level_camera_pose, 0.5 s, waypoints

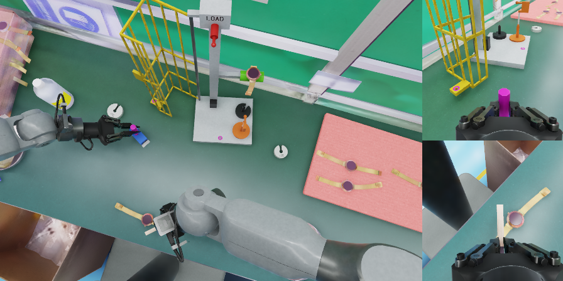R -139 911 -35, -37 92 -14, -43 -3 90, 9. L -243 935 265, 82 54 17, 20 0 -98, 17. Camera 997, 0 97 24, 100 0 0
R465728241463592486457497590009 L439734316582554517520500402017

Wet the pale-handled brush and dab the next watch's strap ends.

R496736234486599492447499585000 L439734316582555517520500402000
